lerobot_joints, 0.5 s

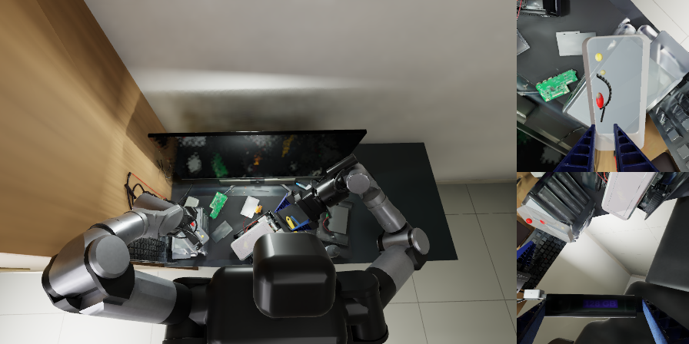R joints -41 -56 17 -111 -119 88 -5, 247 -62 329, -30 75 -60, -63 -62 -46, 92. L joints 6 153 -9 -136 -46 -28 27, 255 301 261, 2 -5 -100, -64 77 -5, 20. Camera 67 40 1253, 37 -1 -93, -3 -100 0
{"right_j1.pos": -41.0, "right_j2.pos": -55.6, "right_j3.pos": 17.3, "right_j4.pos": -110.9, "right_j5.pos": -119.5, "right_j6.pos": 87.5, "right_j7.pos": -5.0, "right_grip.pos": 89, "left_j1.pos": 5.7, "left_j2.pos": 153.1, "left_j3.pos": -8.9, "left_j4.pos": -136.5, "left_j5.pos": -46.3, "left_j6.pos": -28.1, "left_j7.pos": 26.7, "left_grip.pos": 19}

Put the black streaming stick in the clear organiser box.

{"right_j1.pos": -41.8, "right_j2.pos": -47.0, "right_j3.pos": 21.8, "right_j4.pos": -104.3, "right_j5.pos": -122.3, "right_j6.pos": 84.3, "right_j7.pos": -1.8, "right_grip.pos": 50, "left_j1.pos": -19.7, "left_j2.pos": 147.1, "left_j3.pos": -17.2, "left_j4.pos": -134.5, "left_j5.pos": -37.8, "left_j6.pos": -45.5, "left_j7.pos": 36.4, "left_grip.pos": 32}
